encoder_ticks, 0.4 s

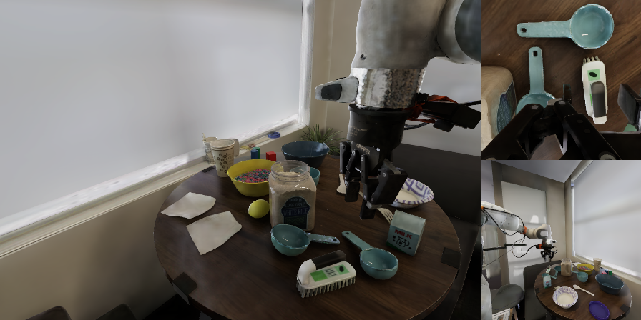R joints 21 -16 9 -125 3 112 -21, 415 248 150, 4 4 -100, -76 65 -1, 50. Camera 293 622 393, 68 -62 -38, -70 -71 -8
2287,1867,2148,625,2084,3323,1813,50

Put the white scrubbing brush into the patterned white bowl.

2305,1965,2174,723,2063,3299,1802,50
